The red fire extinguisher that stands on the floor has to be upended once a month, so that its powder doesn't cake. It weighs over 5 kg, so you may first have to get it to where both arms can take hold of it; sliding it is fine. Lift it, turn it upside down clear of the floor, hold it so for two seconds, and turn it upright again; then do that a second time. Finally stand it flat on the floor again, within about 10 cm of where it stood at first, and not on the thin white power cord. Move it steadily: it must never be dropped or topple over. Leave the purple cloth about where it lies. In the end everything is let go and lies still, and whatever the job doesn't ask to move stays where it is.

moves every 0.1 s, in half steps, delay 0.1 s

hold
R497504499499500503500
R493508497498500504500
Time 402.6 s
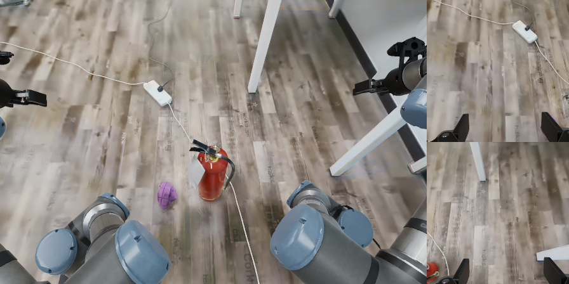C560 R629640379496587549600502504087 L374641359495588547600502506088

R488514496495500508500
R484522493493502511500
R479528492490502515500
R473534490488502519500
R467540487486504523500
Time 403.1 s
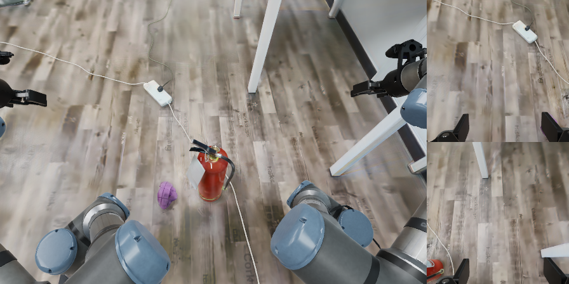C560 R627642378492589546600507504087 L374641359495588547600502506088

R460544484483504526500
R455548480479504531500
R448552475476506533500
R443554471473506537500
R436554468472508538500
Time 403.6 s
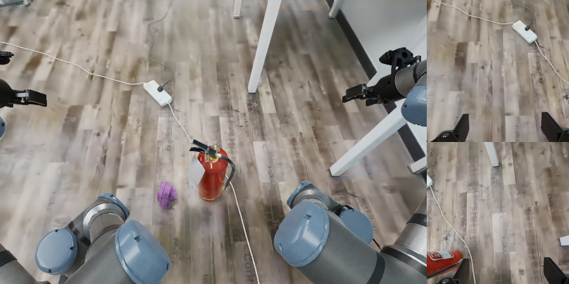C560 R621649375480591537598522500087 L374641359495588547600502506088

R432554464469508542500
R424552459466510544500
R419550455463510548500
R414546451460512550500
R410540447457512552500
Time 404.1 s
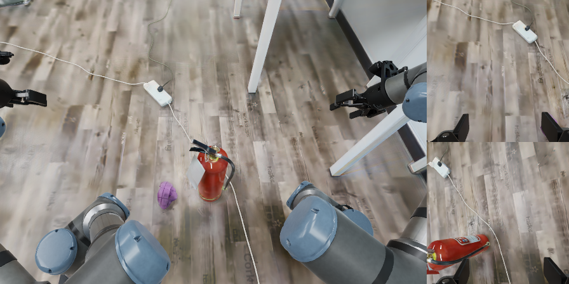C560 R610658369461589522590542490087 L374641359495588547600502506088

R405534443453514554500
R401526441451516555500
R397518438447516555500
R396508437444518557500
R395498435439518558500
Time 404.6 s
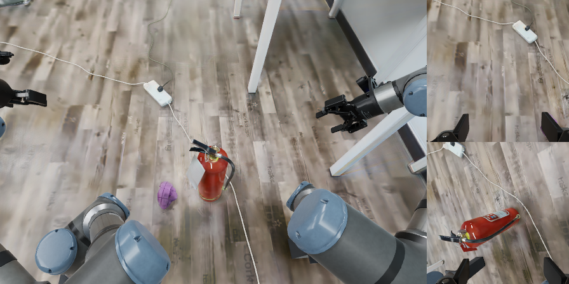C560 R596662360438578505574561470087 L374641359495588547600502506088

R395486435435520558500
R396474437431520560500
R398460440427522561500
R402448442424522560500
R406436449420522560500
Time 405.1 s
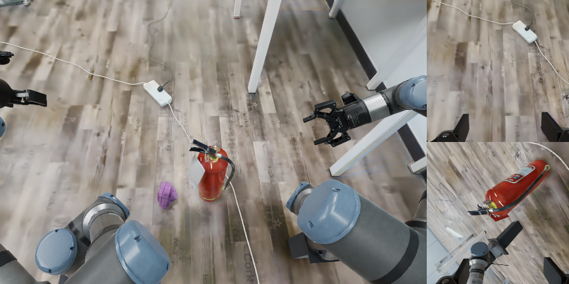C560 R580659350417554489549564441087 L374641359495588547600502506088

R412424455416522558500
R419414463411520558500
R427404472407520559500
R436396483403520556500
R445388494399518557500
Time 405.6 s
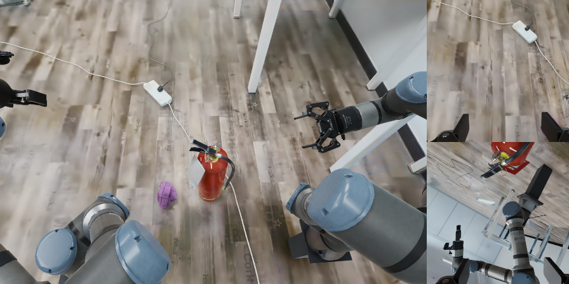C560 R567647343403519482524541412087 L374641359495588547600502506088

R455384506396518556500
R465382519391516556500
R476382533388514554500
R485384549383510554500
R496388563380508554500
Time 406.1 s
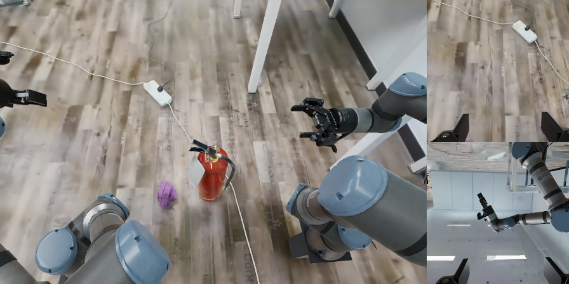C560 R561629345402482491511492401087 L374641359495588547600502506088

R507394577378506553500
R515404591375504552500
R523414603373500553500
R529428613371496553500
R535442624369494554500
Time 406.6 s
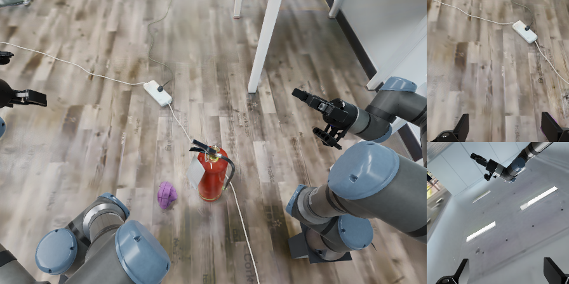C560 R563614357411456514519438424087 L374641359495588547600502506088

R539460631369490554500
R542476636366488553500
R543494640364484554500
R544512642364482557500
R543530640364480557500
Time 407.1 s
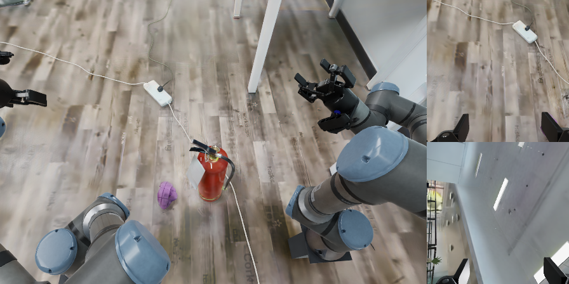C560 R569608377423452543544412481087 L374641359495588547600502506088

R540548639362478558500
R537564634363474559500
R533578627362472562500
R527590619362470562500
R521600611362470565500
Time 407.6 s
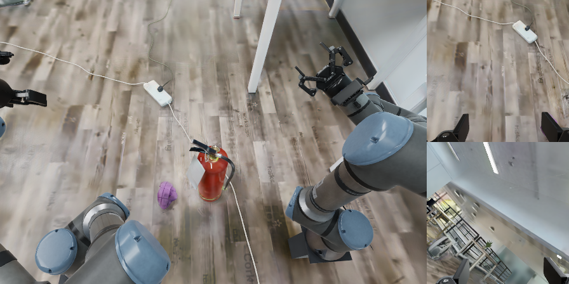C560 R575616398429468563567440545087 L374641359495588547600502506088

R514610601363468567500
R510616590364468568500
R504622580362468569500
R499626568363466571500
R494626560364466573500
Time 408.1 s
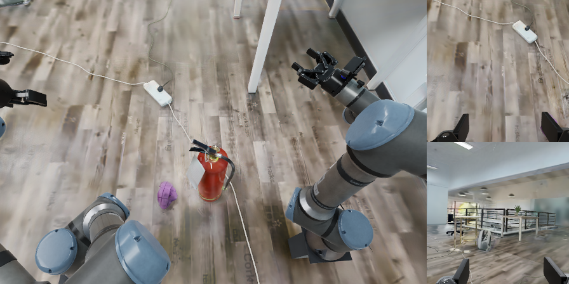C560 R577633412426490566565511575087 L374641359495588547600502506088

R490626548365466575500
R487624541366468576500
R483622534367468578500
R482618527367470578500
R480614521368470580500
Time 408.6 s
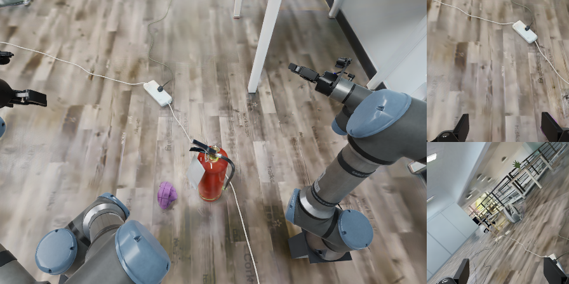C560 R575652419416502555535579551087 L374641359495588547600502506088

R480610517368472580500
R480606514369472581500
R482604513369474581500
R484600512372476582500
R487600513372478582500
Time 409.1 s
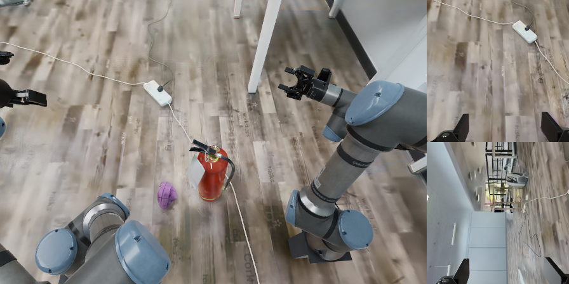C560 R572668422409498541492599488087 L374641359495588547600502506088

R487600513375480583500
R489600513375484583500
R489602513376486582500
R492606514375488580500
R492610514377490579500
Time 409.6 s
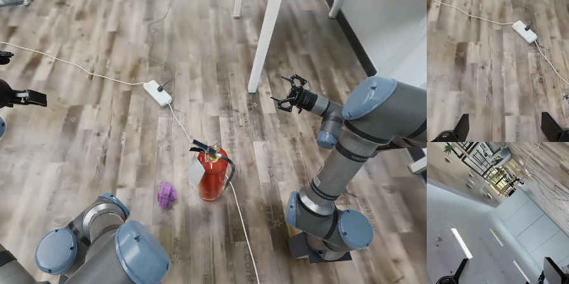C560 R570683424409484538460560430087 L374641359495588547600502506088

R494614513379492578500
R495618510381494577500
R495624508382496576500
R496630505383498573500
R496636500385500572500
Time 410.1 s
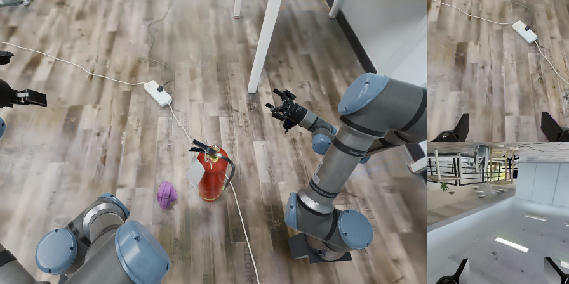C560 R569701426416476548453489412087 L374641359495588547600502506088

R494640494385502569500
R492644486387504568500
R490648480388506566500
R490652471388508563500
R487654463391510559500
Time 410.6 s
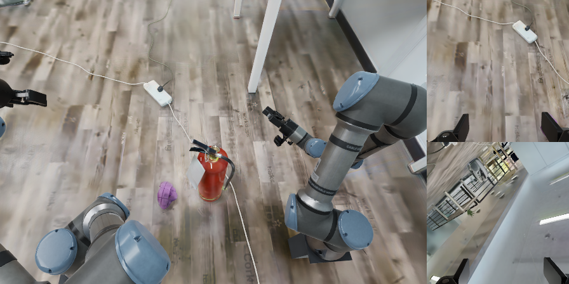C560 R568722424425480563467428438087 L374641359495588547600502506088

R485654453391512556500
R484652442394514552500
R481650434397514550500
R481646425400516547500
R478642417400516544500
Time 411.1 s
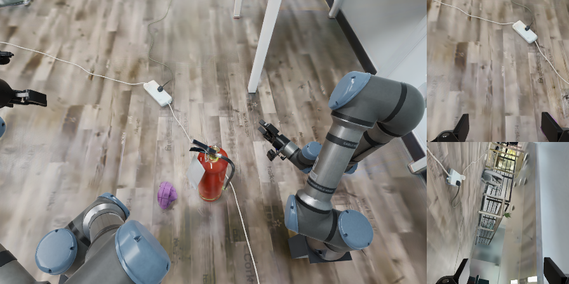C560 R566744417432498574490401489087 L374641359495588547600502506088

R477638408404516542500
R475632401404516539500
R475624393407516535500
R475616389410516533500
R475608384413516529500
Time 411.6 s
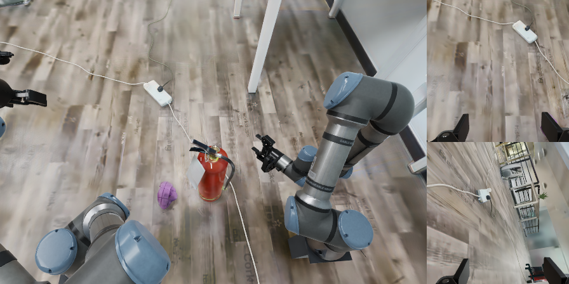C560 R562764402436522574512408538087 L374641359495588547600502506088

R475600382416516527500
R476590379419516525500
R476582379422514522500
R477572381425514519500
R477564381429514517500
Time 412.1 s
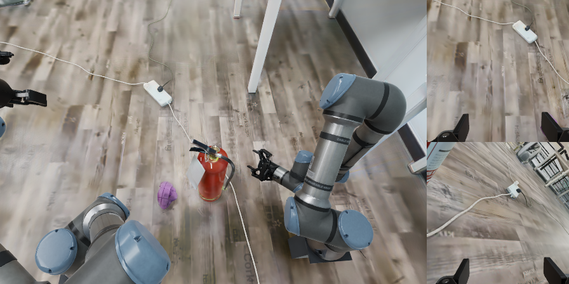C560 R559778385437543565527434570087 L374641359495588547600502506088

R479556384432512515500
R480548386436512513500
R482542389439512511500
R484534395443510511500
R484528400447510509500
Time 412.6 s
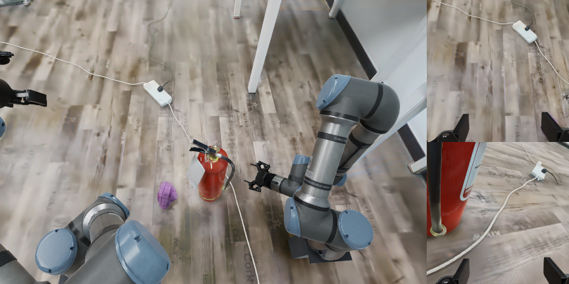C560 R556786368437559551536464586087 L374641359495588547600502506088

R486524408451508508500
R488520414455508506500
R488516423459506506500
R490512429464506506500
R491508438468504505500
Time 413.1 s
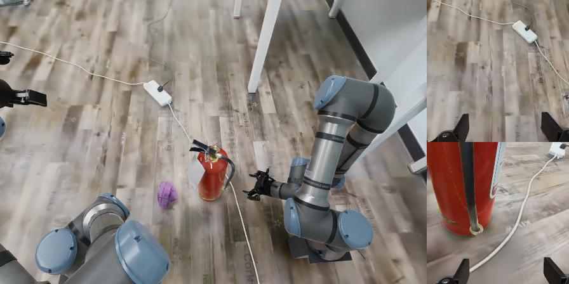C560 R553789355436567539541486590087 L374641359495588547600502506088

R493506446473504505500
R495504456478504502500
R496504467482504501500
R497504476488502500500
R498502485493502500500
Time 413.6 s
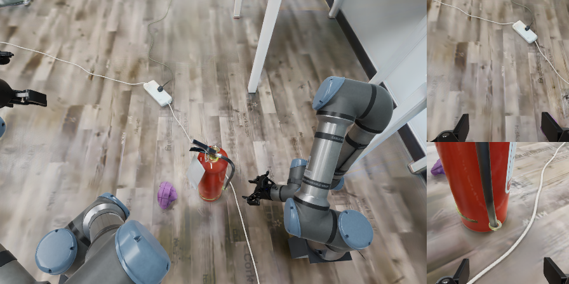C560 R552789348436570532543498590087 L374641359495588547600502506088

R498502489
R500502493
R501502497
hold
hold
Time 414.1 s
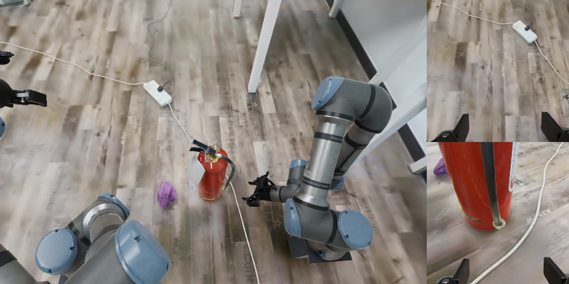C560 R552790347436571531543500590087 L374641359495588547600502506088

hold
R492508502499500503460
R483516506501500506460
R475524508502500508460
R473524509504500507490
R470526511505500509466
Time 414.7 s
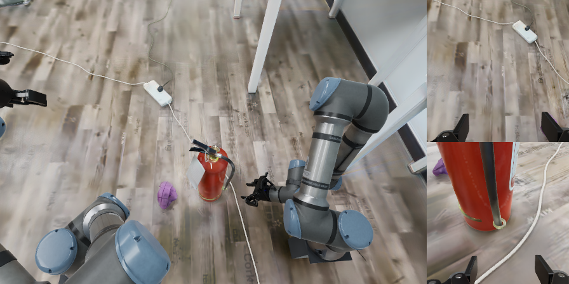C560 R551792348435569531543500590056 L374641359495588547600502506088

R468526512505500509481
R466528513504500511489
R468526512504500511489
R466526513504500511500
R465526512506500513500
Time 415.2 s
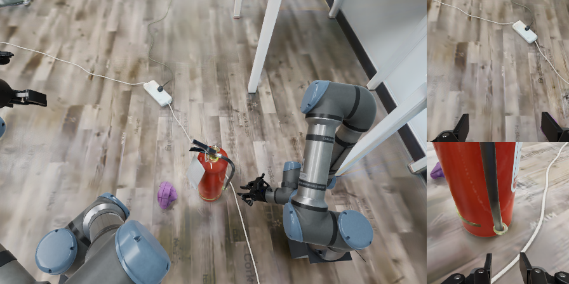C560 R546796349432566533544500590037 L374641359495588547600502506088

R463526513506500513500
R465524512507500512500
R464524515507500512500
R464524515508500514500
R464524515507500515500
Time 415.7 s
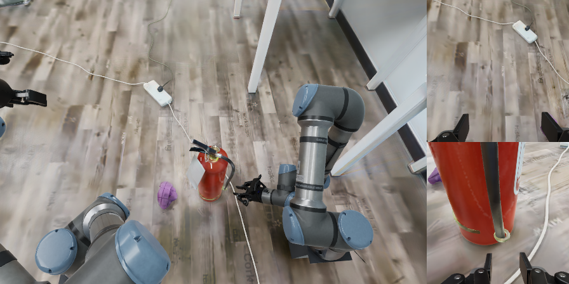C560 R541800351429561535544500590037 L374641359495588547600502506088

R466522513507500515500
R466520513507500515500
R468518512507500515500
R470516511507498515500
R473514509507498515500
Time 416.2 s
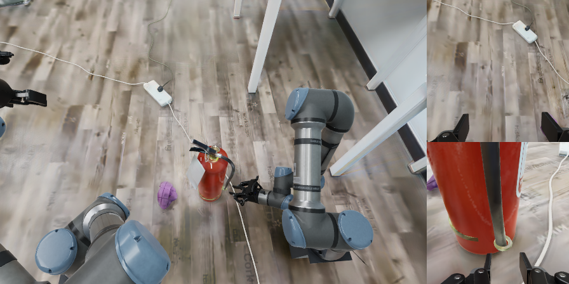C560 R536804353425554537544500590037 L374641359495588547600502506088

R476512510506498513500
R477512509504500511500
R481508507505500509500
R483508506504500507500
R484506505503500505500
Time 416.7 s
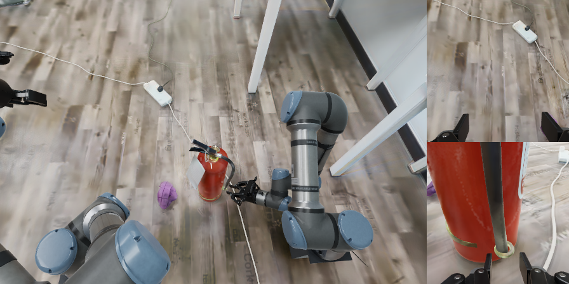C560 R533806355422549539544500590037 L374641359495588547600502506088

R485506507
R485506507
R487506506502500503500
R490506506
R491504505
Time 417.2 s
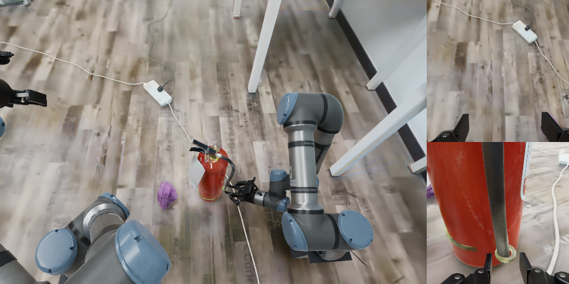C560 R531807355421547539544500590037 L374641359495588547600502506088

R491504505
R491504505
R491504505
R493504504501500502500
R493504504
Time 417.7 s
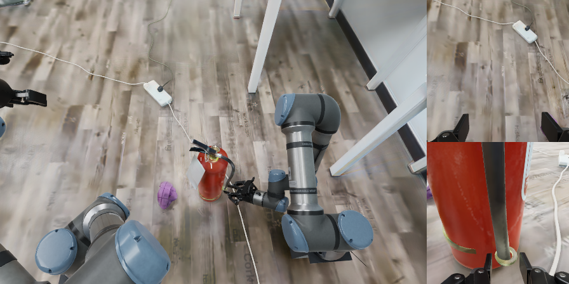C560 R530807356421546539545500590037 L374641359495588547600502506088

R493504504
R493504504
R493504504
R493504504501498502500
R493504504
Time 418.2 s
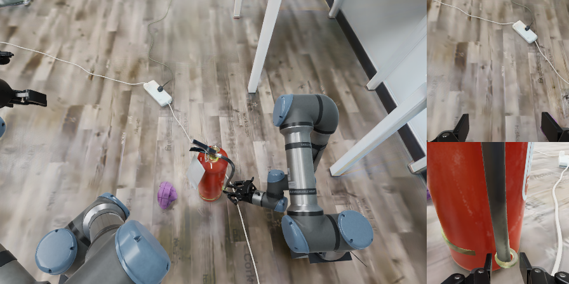C560 R529808356420546540545500590037 L374641359495588547600502506088

R493502504
R495500503
R496500500
hold
hold
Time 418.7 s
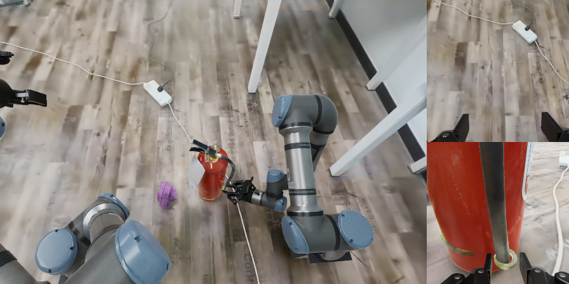C560 R528809357420545539544500590037 L374641359495588547600502506088

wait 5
L501502502499500498500
L508510509497498490500
L518522517492496479500
L532536530484492465500
L547552539475488452500
L565566550466484439500
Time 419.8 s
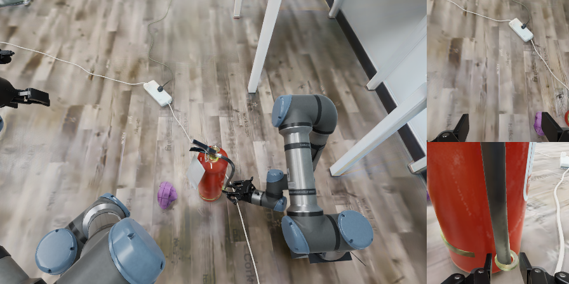C560 R528808357420545539544500590037 L377644362503590543599492509088

L584578554454480427500
L603590559441474421500
L621598560426470416500
L637602557410466417500
L654606554395464419500
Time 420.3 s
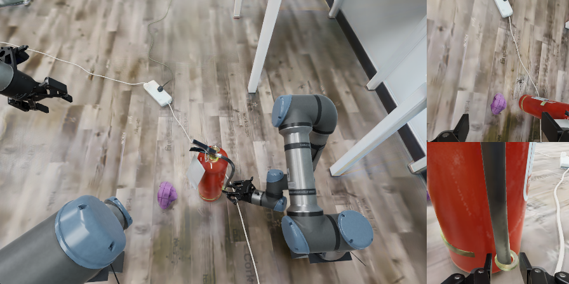C560 R528808357420545539544500590037 L391657370537591519587459528088

L669608548378462426500
L681608540365462435500
L690606532351464447500
L697606524341466461500
L699606516333472475500
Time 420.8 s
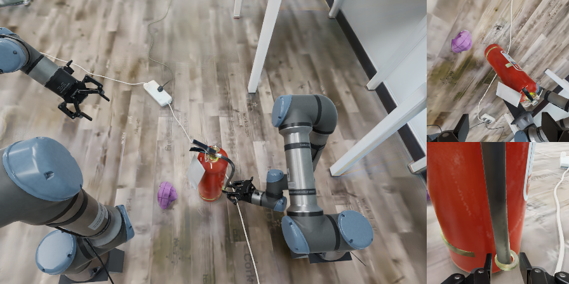C560 R528809357420545539544500590037 L417673377568568474562466571088

L702606509328478490500
L700606503325486505500
L696606496325494517500
L690608490332502527500
L683608485339508534500
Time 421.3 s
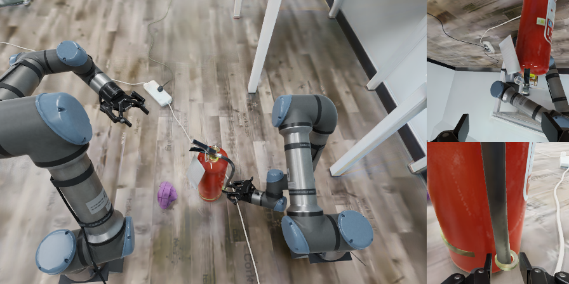C560 R528809357420545539544500590037 L447689377574524437553536576088

L674608482349514540500
L661606477360520543500
L646602475374522543500
L629594474389522541500
L610584473406522538500
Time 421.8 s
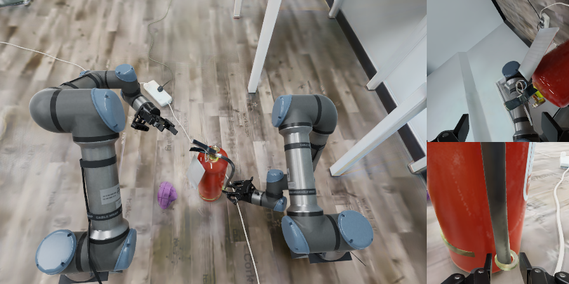C560 R528809357420545539544500590037 L472704374567486427544586524088

L586570476425518531500
L563552481446514523500
L539534488466510513500
L524520493482506509500
L512510497490504503500
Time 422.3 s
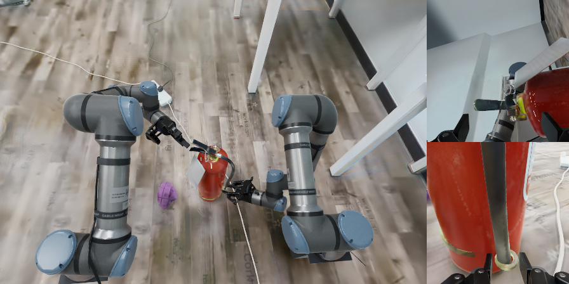C560 R528809357420545539544500590037 L482713371564472429533594492088

L506506499
L503504501
hold
hold
hold
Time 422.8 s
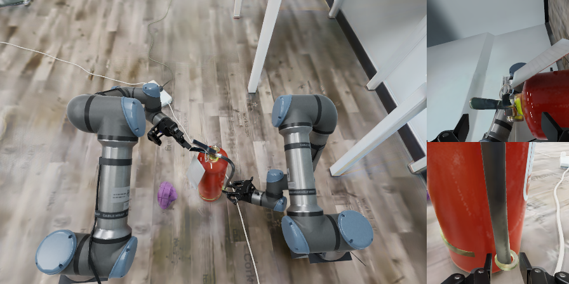C560 R528809357420545539544500590037 L483714371564471429532594490088

hold
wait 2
R498500501500502500490 L508498490500500500460
R498500501500502500490 L516496481500500500460
R498500501500502500490 L524496474500500500460
L529494471
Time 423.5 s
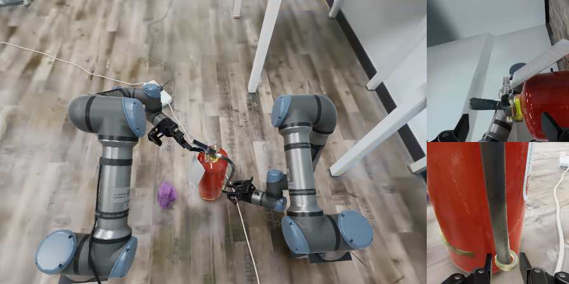C560 R528809357420545540544500590027 L484714370564470429532594489076

L523494477501498502460
R498500501 L523492477501498502475
L522490478500498500488
L522490478502500499488
R497500499 L522490478
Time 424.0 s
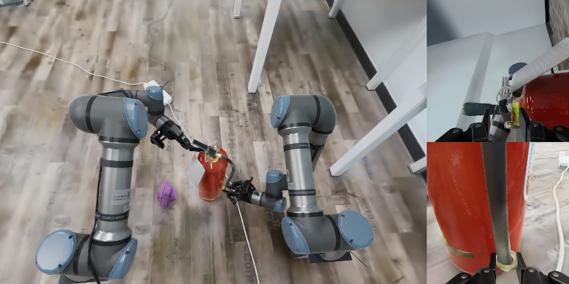C560 R528809357420545540545500589026 L488713367564470429532594489036

R497502499 L520490479
L518490480
L516492483
L514492485
L512492486
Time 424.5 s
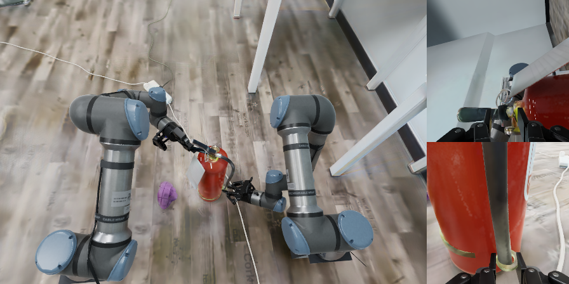C560 R528809357420545540545500589026 L490712364564470429532594489036

L512492486
L511492487
L510494489
L510494489
L508494490
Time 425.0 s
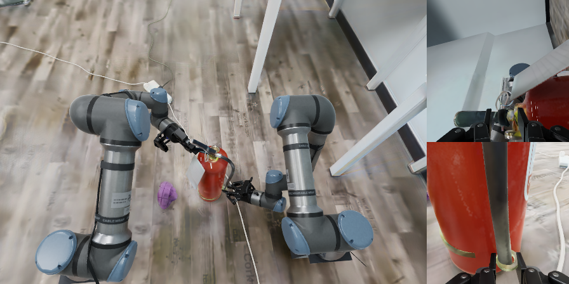C560 R528809357420545540545500589026 L492711362564470429532594489036

L508494490
L508494493
L508494493
L506494494
L506494494
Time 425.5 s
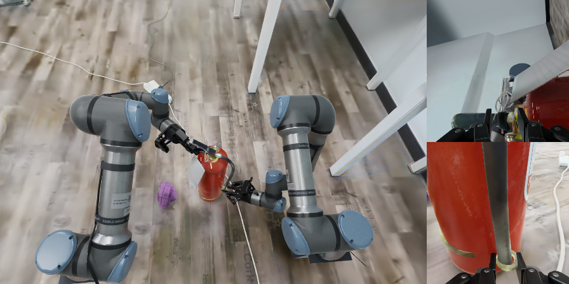C560 R528809357420545540545500589026 L493711361564470429532594490036

L506494494
L506494494
L508494493
L508494493
L506494491
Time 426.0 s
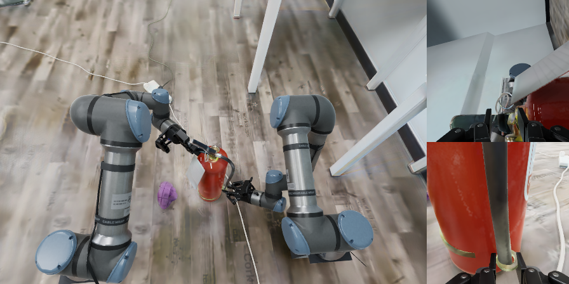C560 R528809357420545540545500589026 L494711360564470429532594490036

L505496492
R500500500501500502473 L504496495500500500465
R500500500501500502473 L502496496500500500465
R500500500501500502473 L503496498500498500465
L502496499
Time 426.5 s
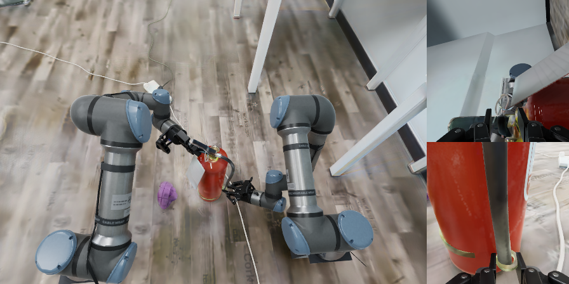C560 R528809357420545540545500589014 L494710359564470429532594489024

R502502499500500500486 L502496499500498500476
R502502499500500500486 L500500500501500502491
R502502499500500500486 L500500500501500502491
L500500500501500502491
hold
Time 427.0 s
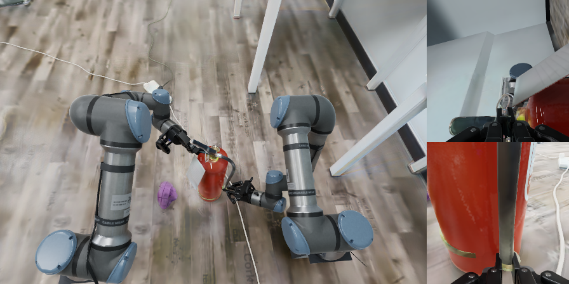C560 R528809357420544540545500589014 L495710359564471429532594490010

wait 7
R500498500 L498494501
R500496500 L498490501
R500490500 L498484501
R500484500 L498480501
R501478502497498499490 L498472501499498498491
R499472503 L498464501
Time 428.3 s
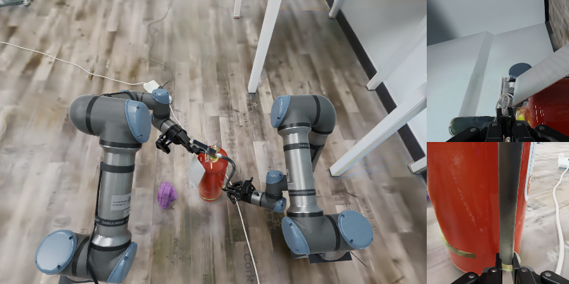C560 R528808357420545540545500589014 L495709359564471429531594490010

R501464506500494500490 L499458503499496498491
R501458509500494500490 L500452504
R503454512500492500490 L501448506500494500491
R504454514500492500490 L501448506500494500491
R505454516500492500490 L502448508500492500491
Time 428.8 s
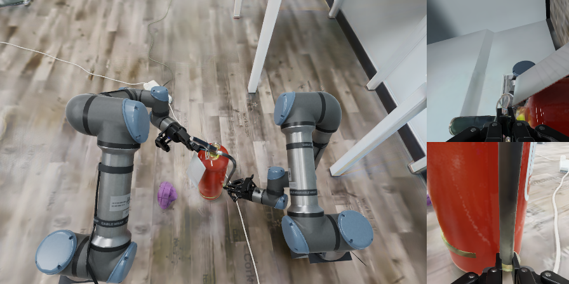C560 R528802358419545538542500591014 L495704360566471431532594491010

R505454520500492500490 L503448510500492500491
R506454522500492500490 L504448511500492500491
R506454522500490500490 L506448513500492500491
R507456524500490500490 L506450513499492498491
R507456526500490500490 L507450515499492498491
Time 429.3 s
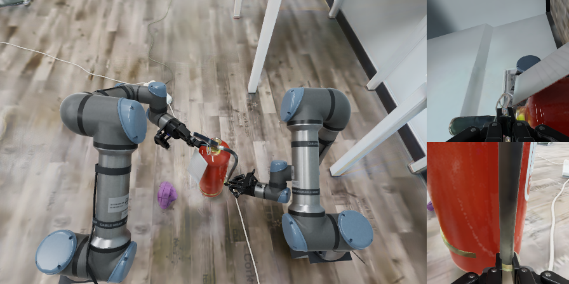C560 R529796361418545534538500592014 L496697361569471434532594493010

R508458528500490500490 L506450517499490498491
R509458530500490500490 L506452517500490500491
R508462528501492502490 L506456517500492500491
R508466525501492502490 L505460516500492500491
R506474517 L504468511
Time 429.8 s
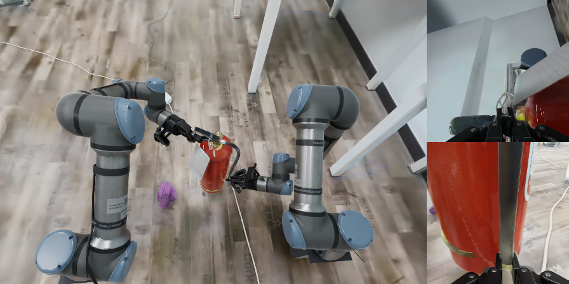C560 R531791365416545530534500594014 L497692363572471437533594494010

R503482512 L502476508
R501488506 L500482504
R500492504 L498486501
R499494503 L498488501
R498496501 L497490499
